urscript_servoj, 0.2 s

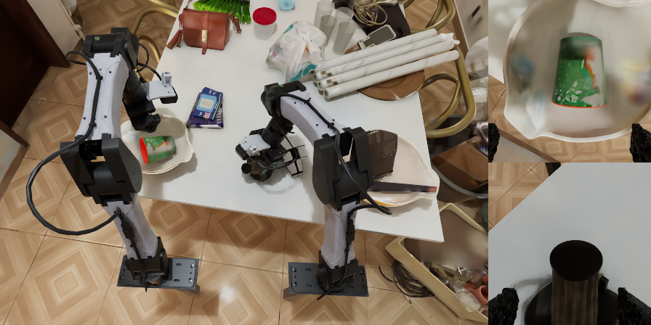R joints 22 119 96 -78 -28 -111, 300 -24 101, -33 38 -87, 77 63 -1, 66. L joints 8 112 117 -90 1 69, 377 281 207, 8 0 -100, -88 -47 -7, 90. Camera -91 6 858, 46 0 -89, 4 -100 1
servoj([0.3778, 2.0712, 1.6830, -1.3668, -0.4894, -1.9342]) # right
rq_move(76) # right
servoj([0.1333, 1.9618, 2.0403, -1.5633, 0.0099, 1.2097]) # left
rq_move(11) # left

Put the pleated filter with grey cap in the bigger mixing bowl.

servoj([0.3895, 2.0711, 1.6311, -1.2822, -0.4989, -1.8924]) # right
rq_move(79) # right
rq_move(9) # left
